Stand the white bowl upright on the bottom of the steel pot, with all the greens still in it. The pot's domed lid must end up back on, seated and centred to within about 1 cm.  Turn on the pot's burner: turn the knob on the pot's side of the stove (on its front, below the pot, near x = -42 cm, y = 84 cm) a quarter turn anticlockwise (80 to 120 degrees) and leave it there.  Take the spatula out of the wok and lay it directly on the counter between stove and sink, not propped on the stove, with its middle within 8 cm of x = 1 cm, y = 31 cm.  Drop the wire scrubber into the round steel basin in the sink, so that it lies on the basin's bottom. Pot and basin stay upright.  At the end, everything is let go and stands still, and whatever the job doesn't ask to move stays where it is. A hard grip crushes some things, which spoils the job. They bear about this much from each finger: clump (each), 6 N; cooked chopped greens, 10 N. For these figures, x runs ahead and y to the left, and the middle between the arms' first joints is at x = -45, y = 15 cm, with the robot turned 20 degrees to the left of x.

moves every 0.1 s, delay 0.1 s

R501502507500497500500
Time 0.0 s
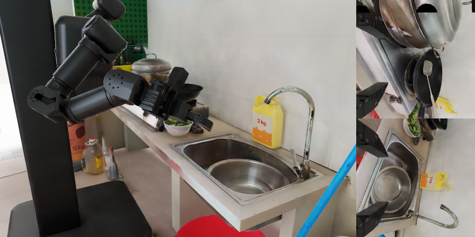C518 R524581480555558560574500433108e404557457 L424585679582556505506500400108e339566602

R501505514499495499500
R502508526499491499500
R503511534499488499500e509491482
R504515547498483498492e518490476
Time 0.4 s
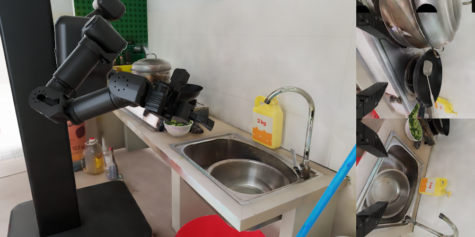C518 R525583489549557566581497442108e407556454 L424585679582556505506500400108e339566602

R502521555497479498492
R504521561498478498489
R505520562498478497492
R505519563498477497492
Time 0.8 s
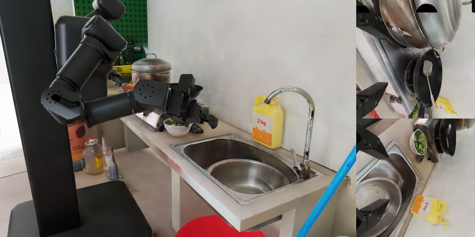C518 R527592512530558575595491469097e420556448 L424585679582556505506500400108e339566602

R505520563498477498494
R506519562498478497493
R505519562498478497494
R505518562498478497492
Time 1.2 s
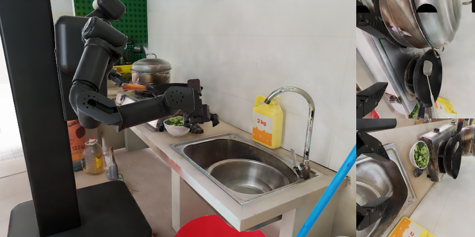C518 R528600538507560580599487500089e443559449 L424585679582556505506500400108e339566602

R507518562497477496494
R508517562497477496492
R508516562498478497495
R508516562498479497492
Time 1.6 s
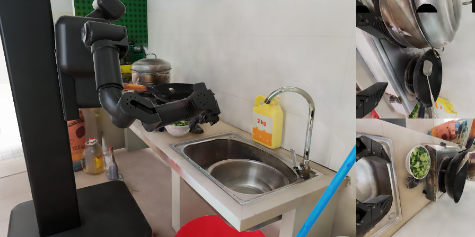C518 R529609562485564576593484533081e466561463 L424585679582556505506500400108e339566602

R509516562498479497494
R508512553499482497494
R508508544499486497500
R506506530499490498500
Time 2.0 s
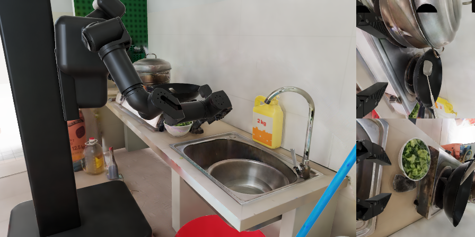C518 R531615583468566568581481556074e482561484 L424585679582556505506500400108e339566602

R504503522499493499500
R503502510499497500500
R501500504
hold
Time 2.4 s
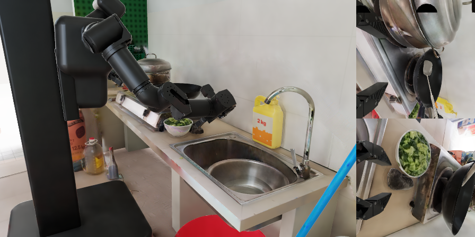C518 R532616588465567565577481561073e487559494 L424585679582556505506500400108e339566602

hold
hold
R497504503501499499500
R495508506
R491517513501498497500
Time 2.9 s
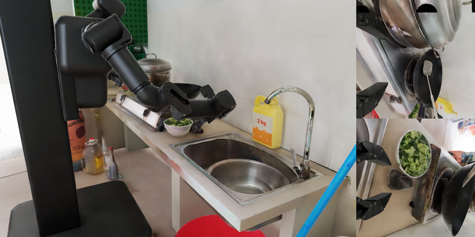C518 R531618589465567565576480561073e487559495 L424585679582556505506500400108e339566602

R487523518502497496500
R487521517501498498500
R491517514
R495511512
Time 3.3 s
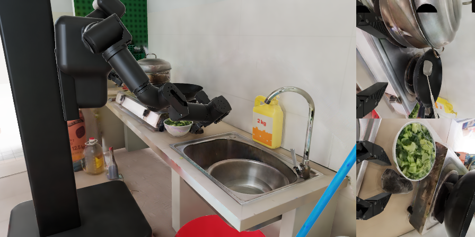C518 R527626596466567565574476563073e486560500 L424585679582556505506500400108e339566602

R495509510
R498504505501500500460
R499502502501500500460
R501502500500501500460
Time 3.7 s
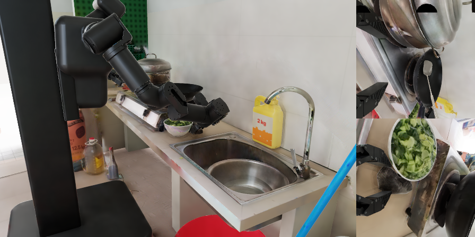C518 R525627598465566566573475563059e486560503 L424585679582556505506500400108e339566602

R499505498499501500460
R498506497498500500460
R498507496498500501460
R503502495498500501460
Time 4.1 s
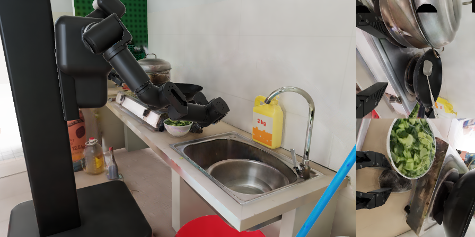C518 R526627599466566567574474563048e486559503 L424585679582556505506500400108e339566602

R507496493
R518486487499501500490
R528478481499503500490
R532480463496512500460
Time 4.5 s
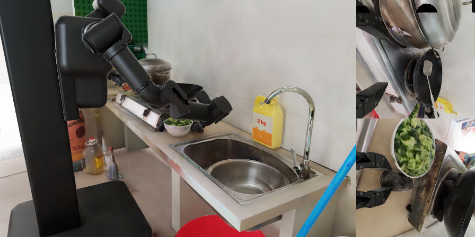C518 R530624596465567566574477563043e487559500 L424585679582556505506500400108e339566602

R530484448495519501460
R522490438495522501462e477507433
R520492437495523501463e475502438
R518493435493523501464
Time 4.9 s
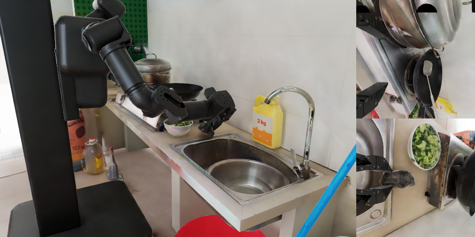C518 R542619574483572567590483541035e482560481 L424585679582556505506500400108e339566602

R519492437494523502466
R519491437494523502467
R521491436494524501468
R521492438494523501468
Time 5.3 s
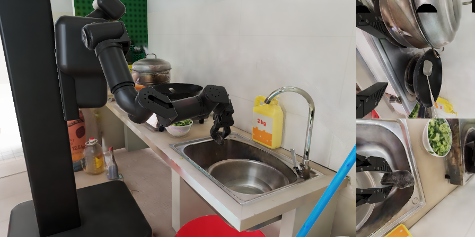C518 R552617544505580560599490505032e472559462 L424585679582556505506500400108e339566602

R521494437494523501490
R521502439494523501490
R520512441494523502490
R517530451495520502490
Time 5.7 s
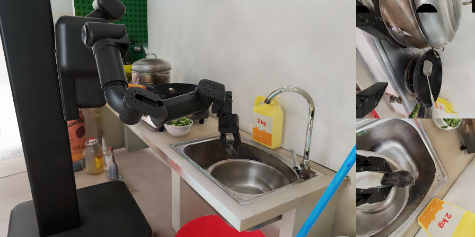C518 R560619520519585549597492476032e467558456 L424585679582556505506500400108e339566602

R515544461496517501490
R508557476497512502490
R506561488499507501490
R505555495500505501490
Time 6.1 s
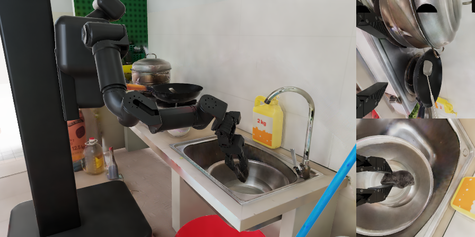C518 R565640505527588538589492456032e465561460 L424585679582556505506500400108e339566602

R505547495499505501490
R506529499500503500490
R505516502
R505505502
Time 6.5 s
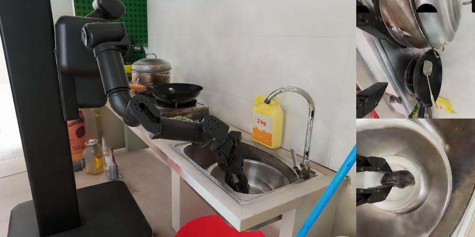C518 R566657502527589536587493451032e468564467 L424585679582556505506500400108e339566602

R502501503
R503498503
R503497503
R502498502
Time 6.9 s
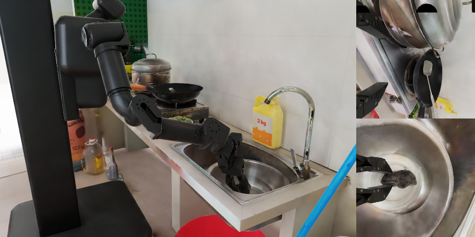C518 R566658502528589536587493451031e468564468 L424585679582556505506500400108e339566602

R501498502
R501498502
hold
hold
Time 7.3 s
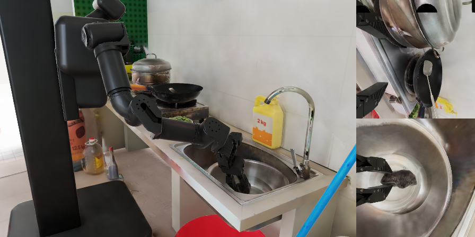C518 R567658503528589536587493451031e468564468 L424585679582556505506500400108e339566602

hold
R500499500499501500537 L499493500500500500495
R500499499499501500537 L498487500501500500495
R500499500500500500532 L495470500503501500480
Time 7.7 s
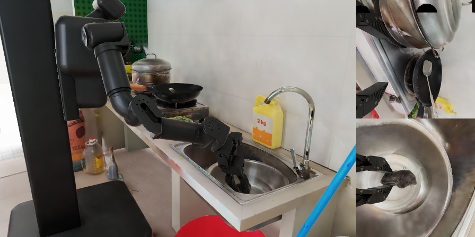C518 R567658503528589535587492450043e468564468 L424583679582556505506500400107e339566603

R500500499500500500514 L492458499503502500482e484487514
R500494498502500498500 L491444505505502500466e483484526
R499487498505500495500 L490439509506502502473
R498471496510501489500 L502439523508502502470
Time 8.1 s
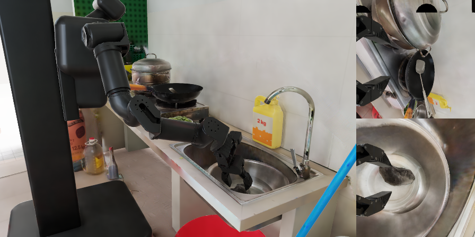C518 R567656503530587538587492451066e466564467 L421565680583556505503504400078e335561611

R496458494515501485500 L512443536510502502481
R492448490519502482500 L519453545510503502484
R490443488521503481500 L523461550510503502491
R481444486521504486500 L527468553509502502492
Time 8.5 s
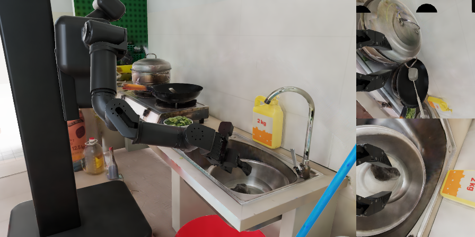C518 R566633502551562560582484446066e448565458 L428541698581558510498520402051e336550638

R474445486521504491500 L529471554509502503495
R463449488520504499500 L525476548508502503495
R455454488518504506500 L521480541506502502500
R451456497516502511494 L514487529504501501500
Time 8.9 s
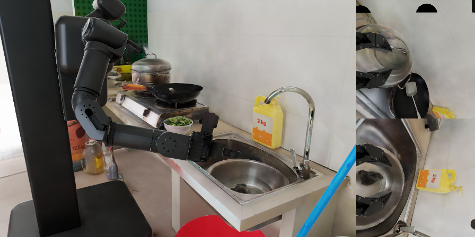C518 R552611498557540572579500438066e430564455 L438530717579560514494531405045e342539656

R450457506514501514494 L508492518503500501500
R459457525511500513493 L503497508
R468457538508499511495 L501499503
R478457550507498508495
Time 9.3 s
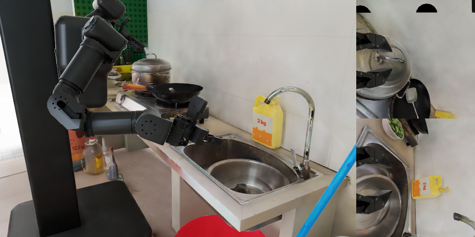C518 R537596504551537578575524439060e417559453 L440528722578560516493533406044e345534660

R485460554505498506500
R490462559504498505500e514504499
R494462561503497504500e525509501
R492466563501495504495
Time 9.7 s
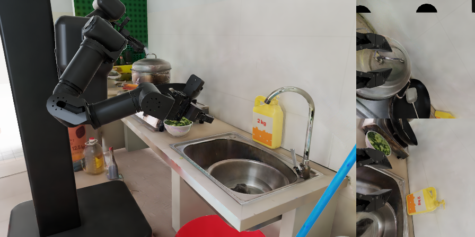C518 R530580529545537581572538442056e421562455 L440528722578560516493533406044e345534660

R493466564500495502495
R492469566498494501494
R491472567497494500500
R488475569495492499500e562516540
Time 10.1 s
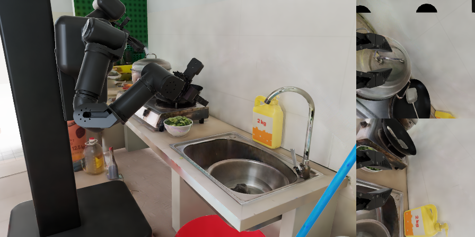C518 R527571551539542582573540445050e436569463 L440528722578560516493533406044e345534660

R486478570493491499500e565509547
R484487568490490498495
R482488570490488497495
R479494570488487497494
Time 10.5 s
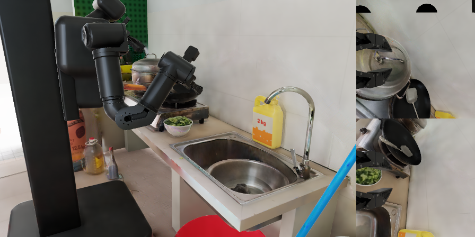C518 R519566581529554579580531449046e463571485 L440528722578560516493533406044e345534660

R477500568485486496500e565470526
R474505567483485496495e566460526
R476511562481486494500
R475510563481486494500
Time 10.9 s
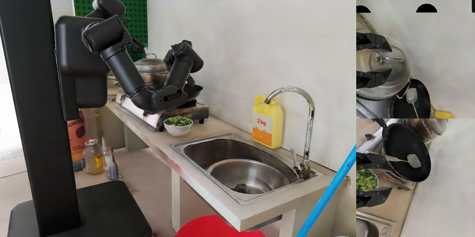C518 R511568604519568571588519457041e483561499 L440528722578560516493533406044e345534660

R474507565481486495500e538445565
R479505556484488495500e528443558
R486504546486489494500
R490503531490493496500
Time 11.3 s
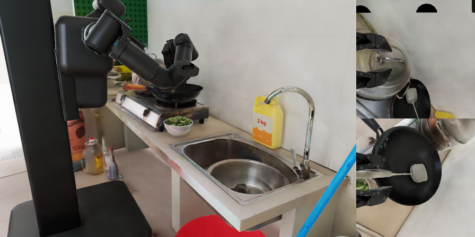C518 R500573630512584553596504473040e496541524 L440528722578560516493533406044e345534660

R493500520494496497500
R498501508497498498500e506482506
R499499503e508487498
R503499499
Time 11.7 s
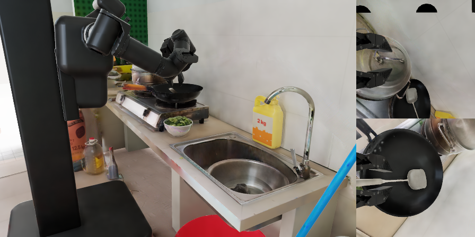C518 R498573635512586549597501476040e496533533 L440528722578560516493533406044e345534660

hold
hold
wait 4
R501505501 L504502501500502500500
R502510504500499500500 L508504502
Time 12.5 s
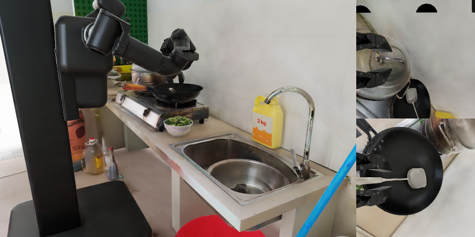C518 R498573636513586549597500476040e497532532 L441528722578560515492534406044e345534661

R503522508500498501495e503497498 L516510504499504500500
R504531511500498501495e503495498 L523514505499507500500
R509531508499500499492 L521517504499505500486
R506527508499500499494 L516517503499502500486
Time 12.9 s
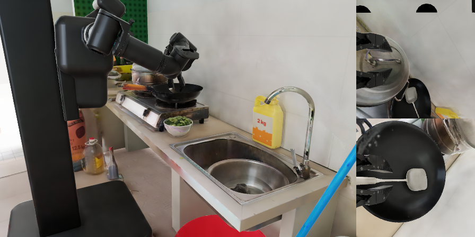C518 R500583640511586550598500479034e498531532 L448533724579560510486534407041e348532663

R502520507499500500492 L512513501499501500483
R500515505499500500495e502494502 L509510500499500500489
R500508503500501500470e504492499 L505506499500500500470
R504504500500501499472 L502503499500500500474
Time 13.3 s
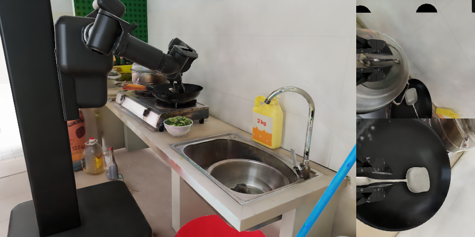C518 R500589642510586549598501479019e497531533 L452537725579560509486533407017e349532664

R504501499500500499481 L500500499500500500484
R502501499500500500489 L500500499499501500493
R503495497501501500489 L500494499499501500493
R504489495502502499489 L500488499500500500493
